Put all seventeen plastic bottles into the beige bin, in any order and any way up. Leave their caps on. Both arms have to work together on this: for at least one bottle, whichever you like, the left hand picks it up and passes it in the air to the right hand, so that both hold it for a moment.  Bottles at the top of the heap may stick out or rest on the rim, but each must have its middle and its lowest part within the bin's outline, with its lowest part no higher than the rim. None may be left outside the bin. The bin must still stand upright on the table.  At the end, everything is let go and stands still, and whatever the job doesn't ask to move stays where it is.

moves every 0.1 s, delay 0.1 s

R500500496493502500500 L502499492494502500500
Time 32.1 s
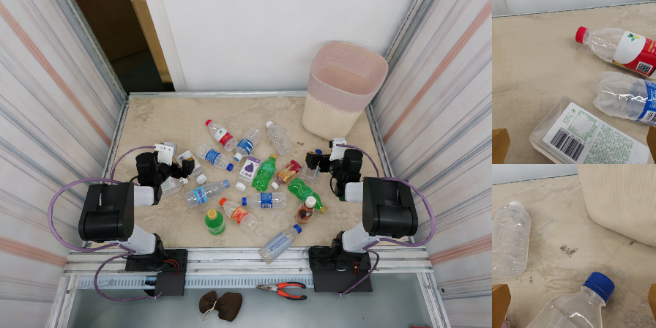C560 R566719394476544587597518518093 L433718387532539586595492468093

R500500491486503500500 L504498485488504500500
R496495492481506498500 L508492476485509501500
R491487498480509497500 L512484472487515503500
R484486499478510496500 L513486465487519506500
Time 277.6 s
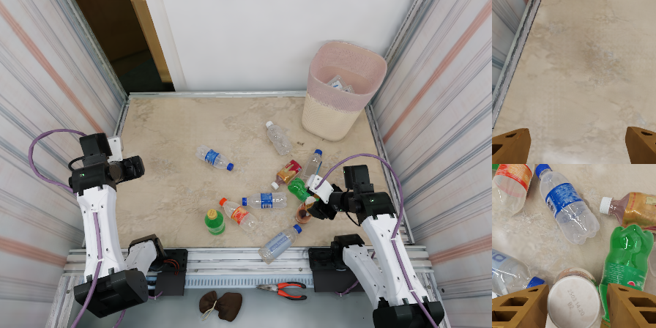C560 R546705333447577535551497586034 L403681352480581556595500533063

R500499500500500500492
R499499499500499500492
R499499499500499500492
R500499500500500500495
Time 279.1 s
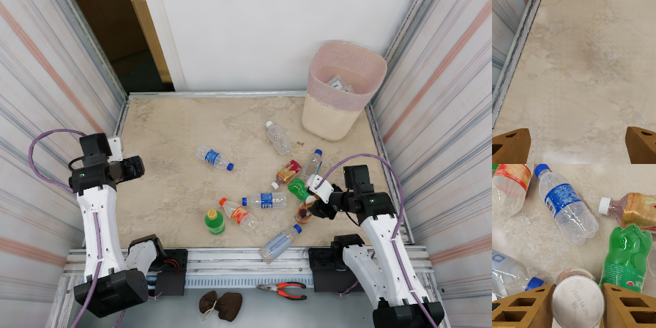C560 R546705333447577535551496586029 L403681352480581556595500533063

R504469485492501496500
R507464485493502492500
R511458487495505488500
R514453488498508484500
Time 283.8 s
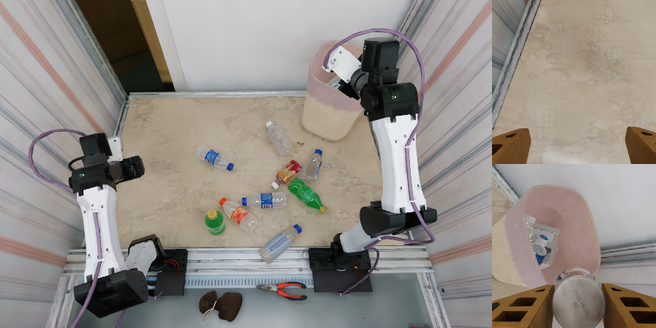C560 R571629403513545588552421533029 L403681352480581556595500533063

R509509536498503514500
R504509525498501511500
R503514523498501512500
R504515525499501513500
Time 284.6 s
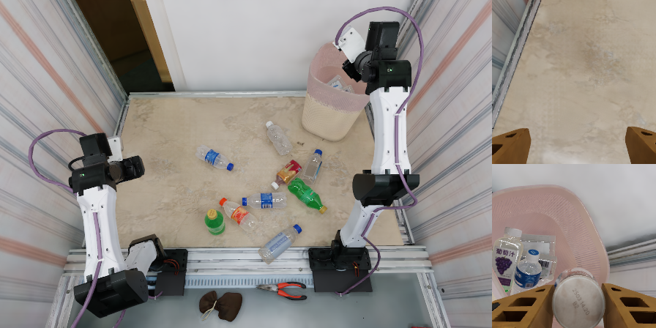C560 R579637423514550585568433528029 L403681352480581556595500533063

R507515533503502515500
R505510527503501512500
R506515527502501512500
R507516526502501512500
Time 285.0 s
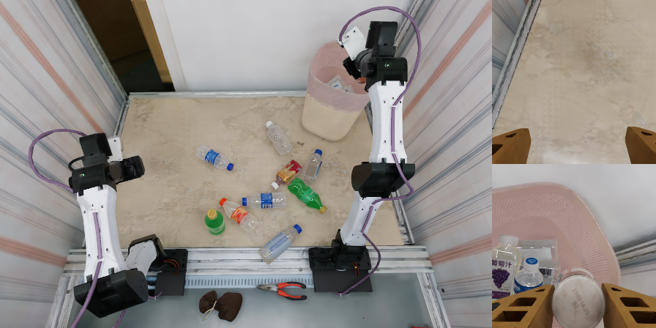C560 R582643432513552584575439526029 L403681352480581556595500533063

R511519529503501512500
R515526529502501512500
R515531528501501512500
R511531523500500511500
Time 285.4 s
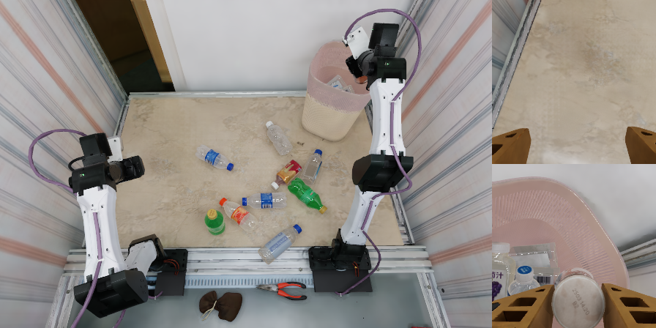C560 R587649439512552584581445522029 L403681352480581556595500533063

R508536522499499510500
R507539520499499510500
R507540518499499510500
R507540517499499509500
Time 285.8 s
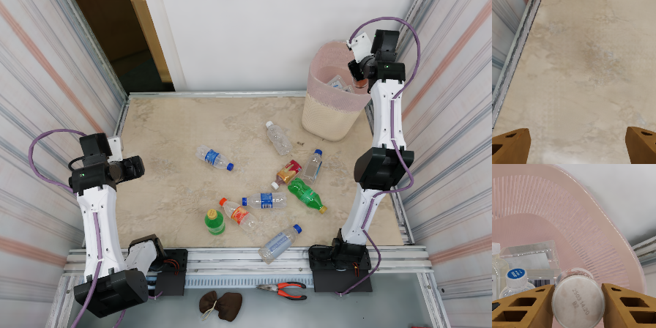C560 R592659443511554583585451521029 L403681352480581556595500533063

R506540512497500508500
R504541507495500508500
R501531504495499507523
R497524503496499506523
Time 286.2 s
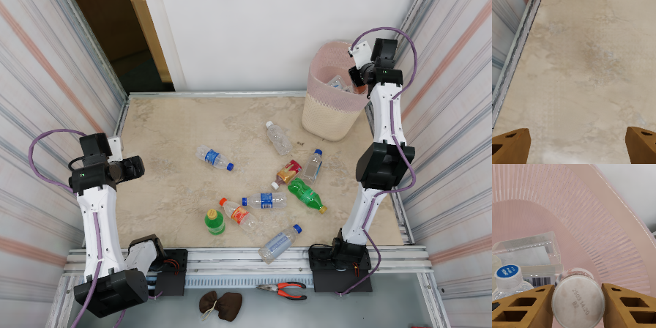C560 R596668446511556582587454519033 L403681352480581556595500533063

R495519502496498506514
R494516501497498505500
R491511495493498506500
R487506489490499506500
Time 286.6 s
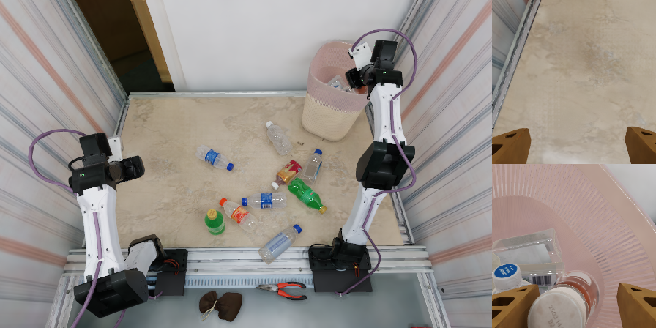C560 R596669446511557581587456520051 L403681352480581556595500533063

R489495494492501507500
R493485500495503507500
R492474500500507510521
R490472496503510512521
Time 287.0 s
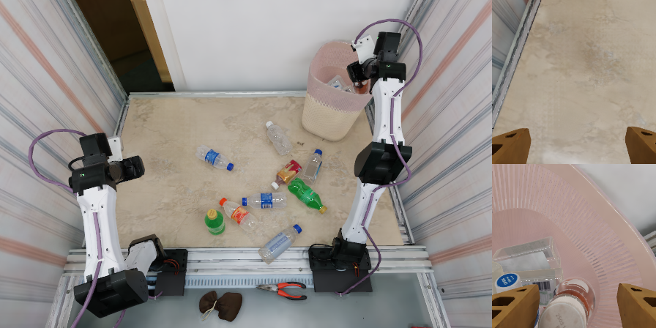C560 R596662448511556582590459517056 L403681352480581556595500533063

R479476473499513516531
R471476456497514518521
R470477445494514517511
R473467440496513514500
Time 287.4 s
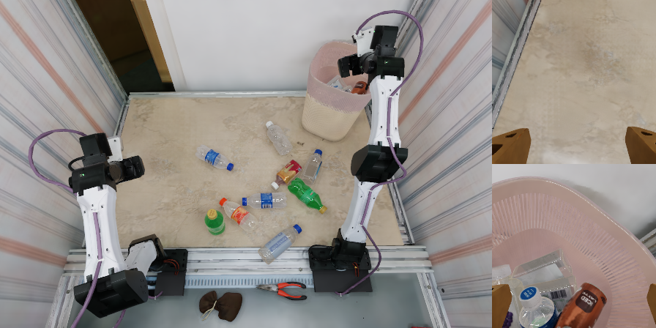C560 R588656443510558580596474507092 L403681352480581556595500533063

R479465444497513512500
R486481453495511509500
R481482454495510512500
R474474451497510514500
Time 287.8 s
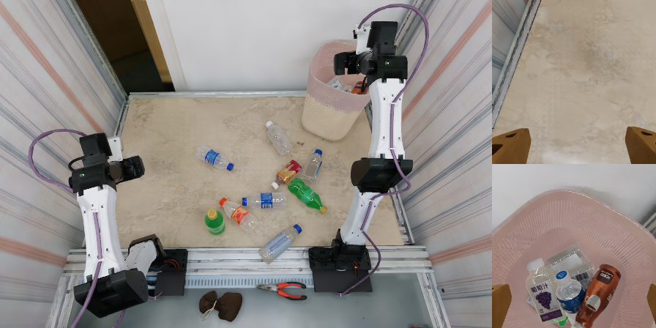C560 R582646433511558581599483498092 L403681352480581556595500533063

R478475458498508511500
R487475466501506507500
R499483473500505503500
R503490479499504501500
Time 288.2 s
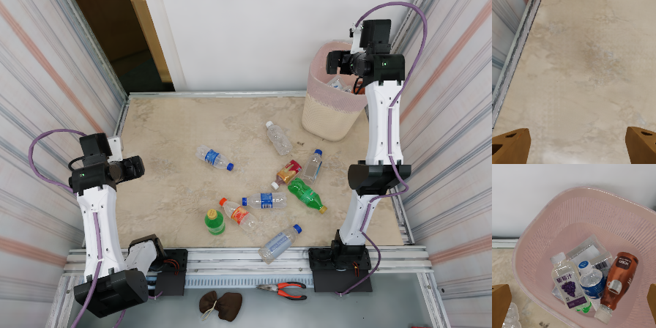C560 R574641426509559580600493494092 L403681352480581556595500533063

R504496483497503501500
R504497484497502500500
R503495486
R502492489
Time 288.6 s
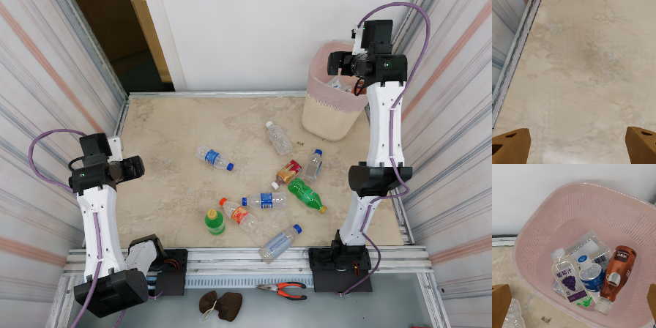C560 R575641424510561578599494492092 L403681352480581556595500533063

R501491492
R501493496
R500498500
R500502503
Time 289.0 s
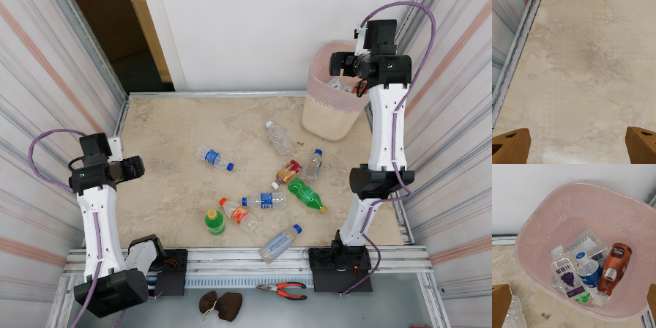C560 R575638421511560579599494491092 L403681352480581556595500533063

R499502503
R499502503
R500502503
R500504503
R500504503
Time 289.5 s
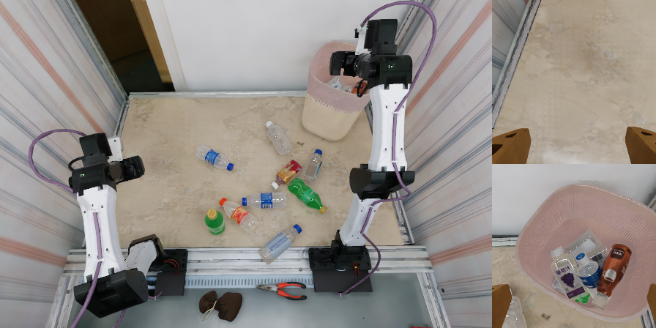C560 R575638421511560579599494491092 L403681352480581556595500533063

R499504503
R500504503
R500504503
R498505502
R493508500498500503500
R485513497496500506500
R476517492495501509500
R464521486493501513500
R457520477492502516500
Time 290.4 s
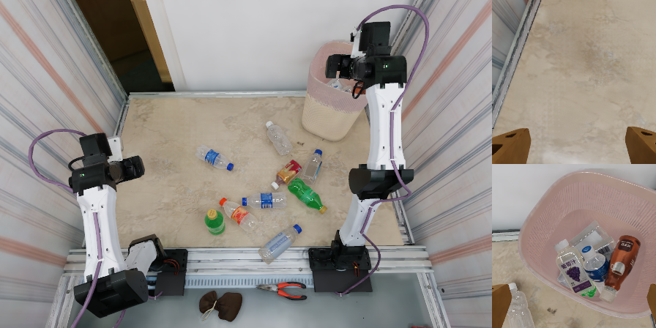C560 R572644420509565575600498491092 L403681352480581556595500533063

R453516469493504518500
R451518461491505520500
R449524454488507521500
R449529449486509522500
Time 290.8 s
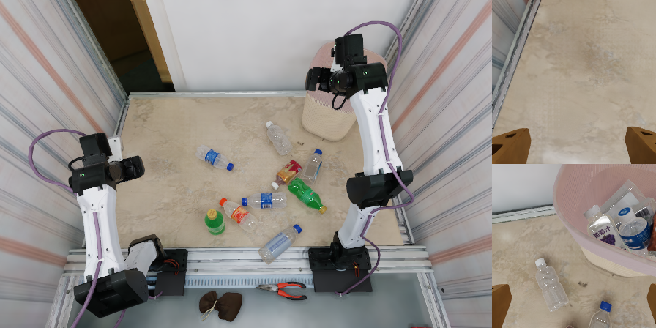C560 R556654412500574567599511488092 L403681352480581556595500533063

R450537443483510521500
R453541436481512521500
R457542430479514519500
R462543425478516518500
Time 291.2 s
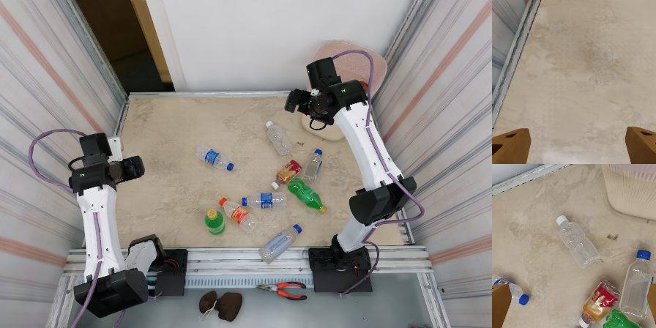C560 R540667394492585552595523477092 L403681352480581556595500533063

R469545421477517515500
R478549417476518512500
R486549416476520509500
R494549417477520506500
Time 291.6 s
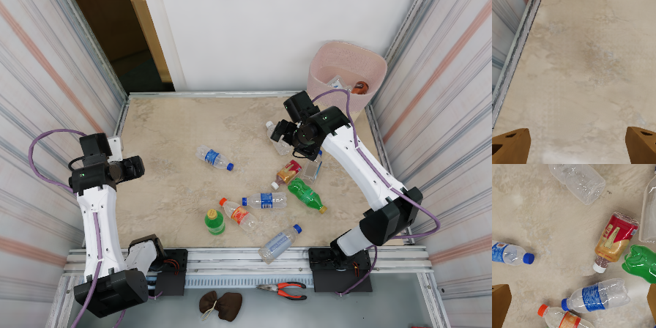C560 R530683371488593534588526459092 L403681352480581556595500533063

R501547419478521504500
R508546422479521501500
R514543426480521499500
R518541432482520497500
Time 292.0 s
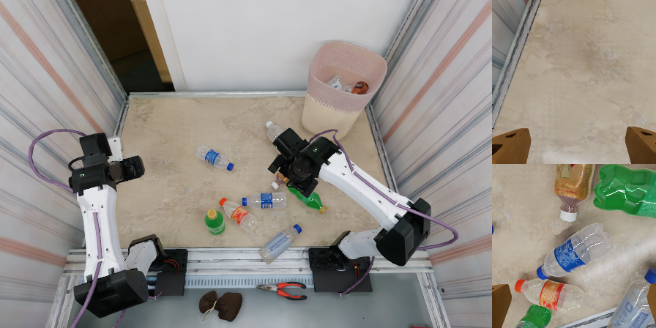C560 R530698347491598517579518441092 L403681352480581556595500533063

R521538438484518496500
R523534445486517495500
R523529452488515494500
R522524460489513494500
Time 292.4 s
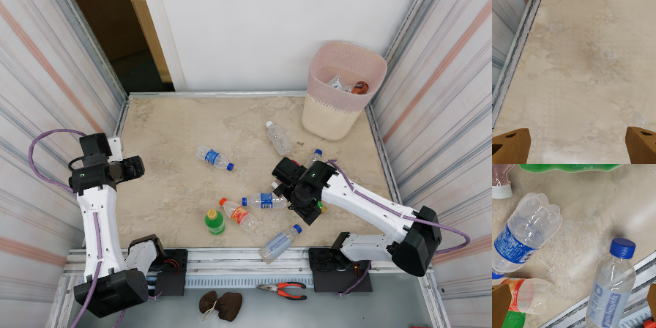C560 R535710330496600506570507429092 L403681352480581556595500533063

R519519467491511495500
R517514474492508496500
R513509480493505497500
R511506484494503497500
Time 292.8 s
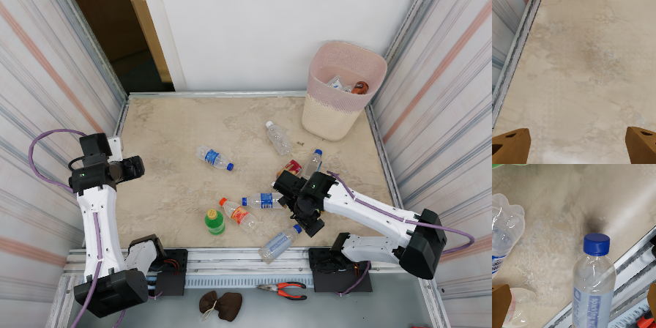C560 R538715324500600502563502422092 L403681352480581556595500533063

R510505485494502497500
R510505486495501497500
R510505486495500497500
R510505486495500497500
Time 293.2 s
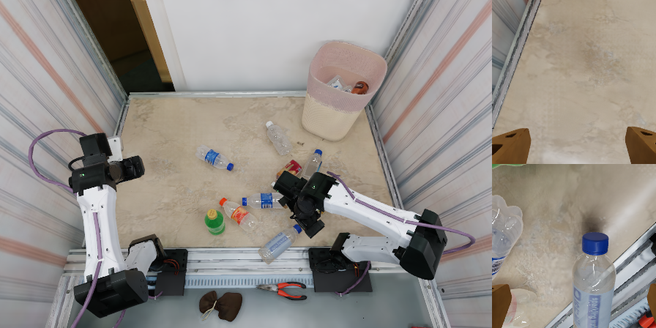C560 R538715324500600502562502421092 L403681352480581556595500533063

R510504488495500497500
R508502490496500497500
R507501493497500497500
R505501495
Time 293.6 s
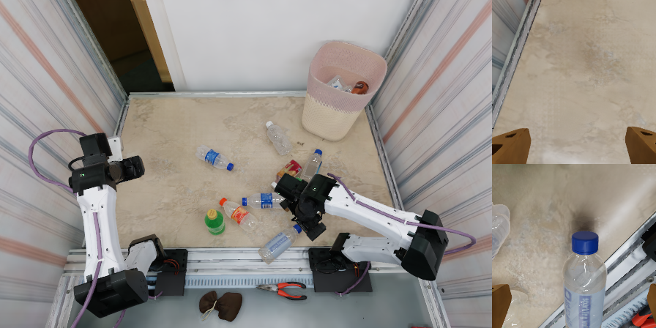C560 R540716321501600499562498421092 L403681352480581556595500533063

R504501497
R502500499
hold
hold
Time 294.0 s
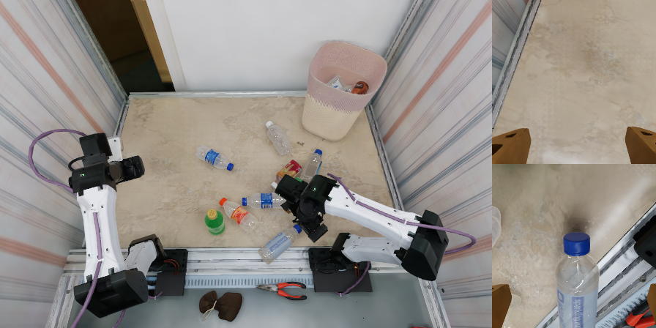C560 R541716320503600497562496421092 L403681352480581556595500533063

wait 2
R493513506502500504495
R486526510504499506495
R485525511505499507492
R483524512505499508492
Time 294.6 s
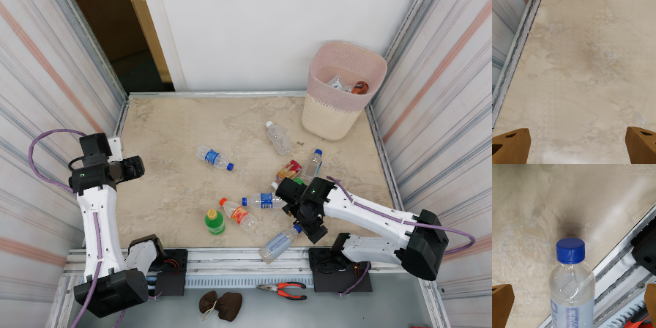C560 R542722319504600497561495421085 L403681352480581556595500533063

R483525512505499507492
R487529509503499505492
R488529509503499504492
R487525509503499505492
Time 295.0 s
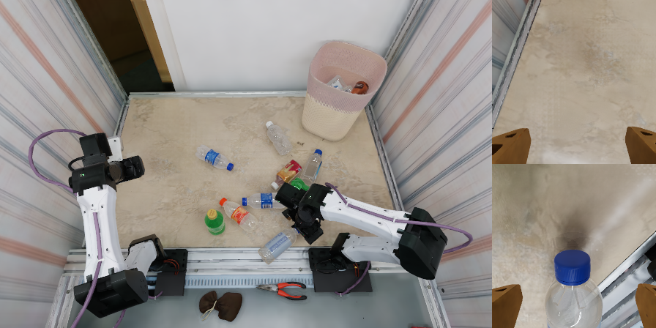C560 R542729320502600497562496421075 L403681352480581556595500533063

R487523509503499505492
R490520507502499503492
R494519505501499502492
R494513505501499502492
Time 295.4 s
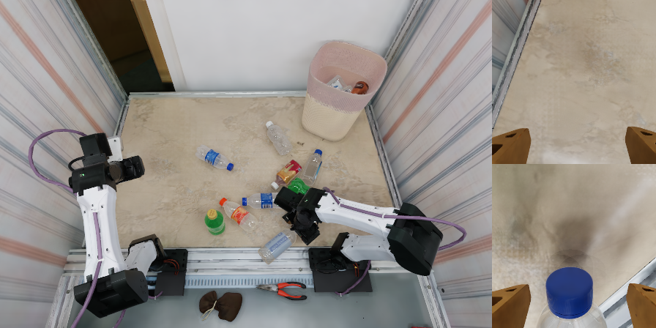C560 R542735320503600497561496421063 L403681352480581556595500533063

R493508505502499503492
R491504506502499503492
R492504506502499503492
R492503506502499503492
